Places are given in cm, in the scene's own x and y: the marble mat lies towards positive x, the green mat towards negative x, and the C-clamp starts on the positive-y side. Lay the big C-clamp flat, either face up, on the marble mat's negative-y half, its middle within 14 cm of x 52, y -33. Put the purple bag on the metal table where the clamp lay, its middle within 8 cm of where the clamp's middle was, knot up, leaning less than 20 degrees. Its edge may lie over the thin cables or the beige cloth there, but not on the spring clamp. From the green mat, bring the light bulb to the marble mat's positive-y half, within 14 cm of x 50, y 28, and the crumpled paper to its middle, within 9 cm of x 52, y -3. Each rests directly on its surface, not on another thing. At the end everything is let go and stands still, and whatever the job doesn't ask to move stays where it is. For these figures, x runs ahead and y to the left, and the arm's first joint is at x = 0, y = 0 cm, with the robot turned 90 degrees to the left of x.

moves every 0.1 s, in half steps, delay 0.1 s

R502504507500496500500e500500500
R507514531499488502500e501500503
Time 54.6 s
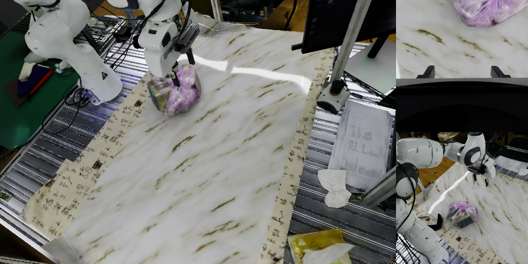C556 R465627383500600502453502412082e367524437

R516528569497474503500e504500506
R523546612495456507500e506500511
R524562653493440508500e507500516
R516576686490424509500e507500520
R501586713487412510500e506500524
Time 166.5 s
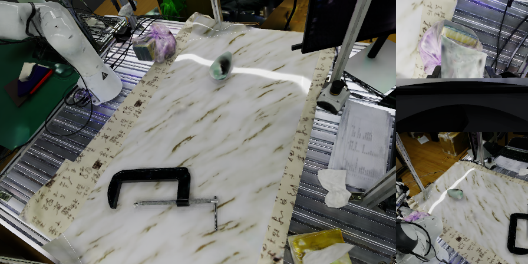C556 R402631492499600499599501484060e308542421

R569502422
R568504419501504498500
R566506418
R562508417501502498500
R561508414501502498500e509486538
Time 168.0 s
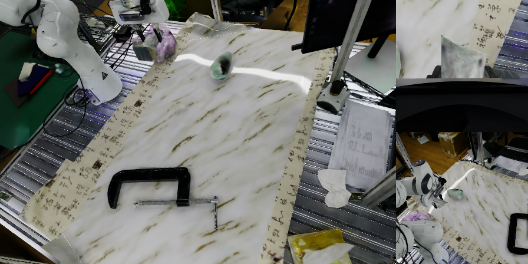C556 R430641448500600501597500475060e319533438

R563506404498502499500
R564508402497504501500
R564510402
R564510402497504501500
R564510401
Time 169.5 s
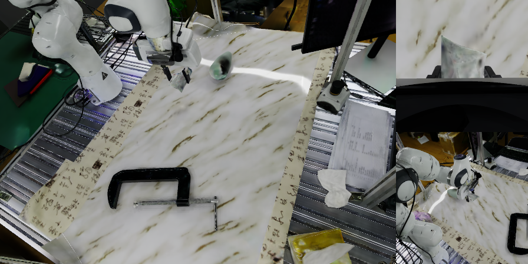C556 R455652401500600501594501467060e363524435

R553556420498504499500
R547566428498504499500
R542574435
R536580445500504500500
R531582454
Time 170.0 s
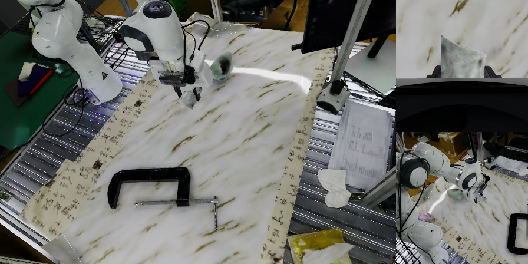C556 R461665390499600501593501464060e382528433

R526578465
R523572474
R522546483
R518536486
R520528486
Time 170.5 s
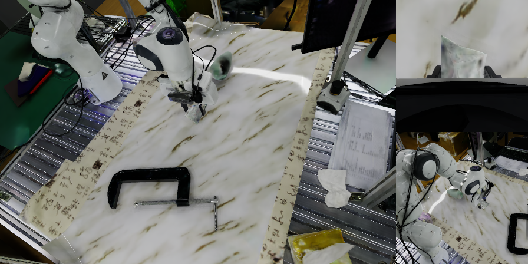C556 R463680387498600500593502463060e397535431

R518520488500500494500
R518518488
R516516487
R516514487
R516508487
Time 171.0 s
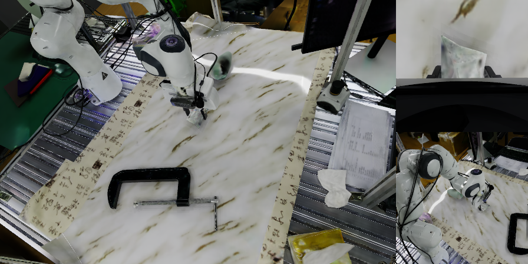C556 R463686387498600500593502463060e401538430

R518508488
R518506488
R518506488
R518508488
R517504485
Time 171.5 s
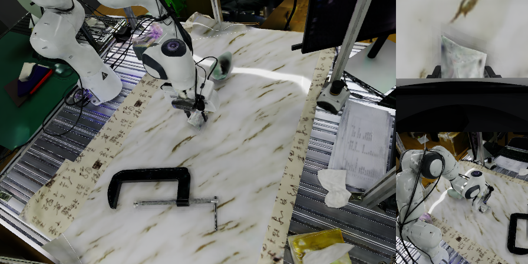C556 R463689387498600500593502463060e404540429

R517498485
R516494487
R518490488
R517488489
R517488489
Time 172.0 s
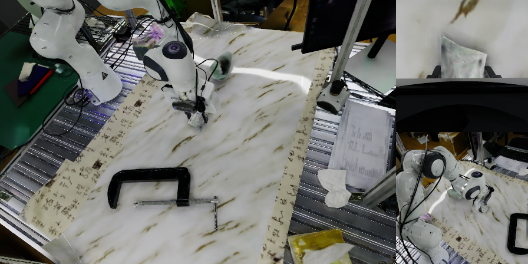C556 R463691386498600500593502463060e405541428

R513490490
R507492492
R503496497
hold
hold
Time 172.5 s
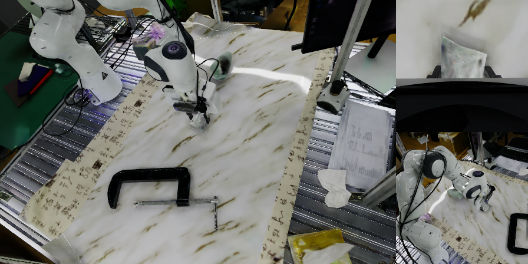C556 R465690385500600500593500463060e405541428

R499498504
hold
R497498501500500500522
R497498501500500500522
R497498501500500500513
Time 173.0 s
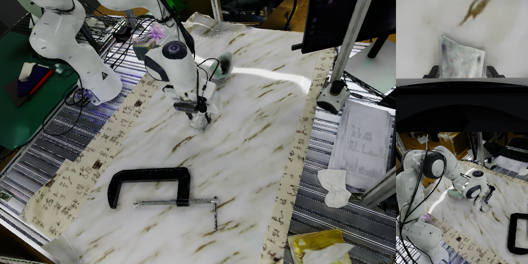C556 R465690385500600500593500463074e405540428

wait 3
R497478501
R497458501
R497420501
R494384504
R491354507
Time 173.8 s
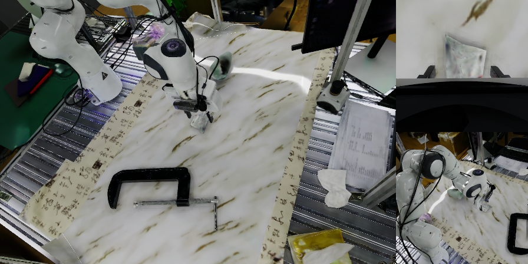C556 R466685384501600500593499463080e401538428

R487336510
R483332515
R480334514
R478386513
R479434509
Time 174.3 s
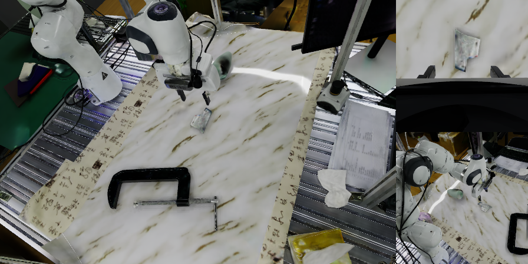C556 R467658384502600501593499464080e383528432

R483478506498504506500
R484502502497504507500
R487508501495504507500
R490506498495502507500
R494504498496502505500
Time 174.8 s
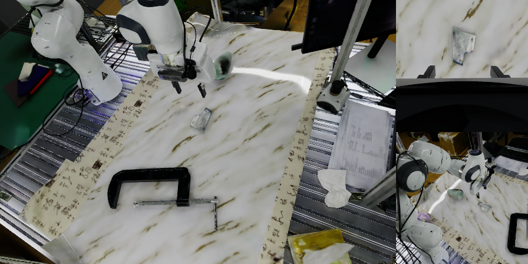C556 R465652385502600502593499463080e376526433

hold
hold
hold
hold
hold
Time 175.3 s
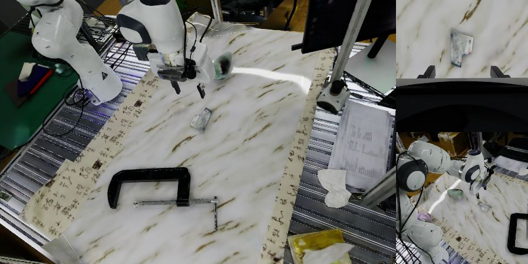C556 R465652385500600501593500463080e376526433

hold
hold
hold
hold
hold
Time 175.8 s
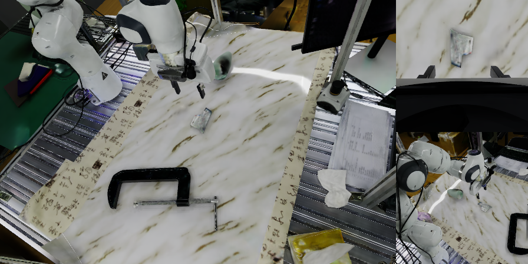C556 R465652385500600501593500463080e376526433

hold
hold
hold
hold
hold
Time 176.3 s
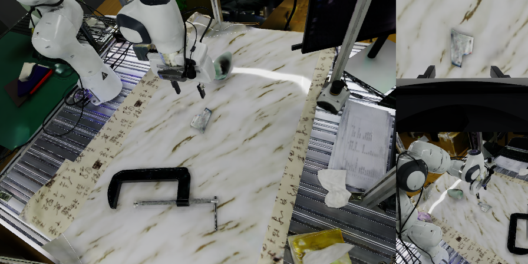C556 R465652385500600501593500463080e376526433

done
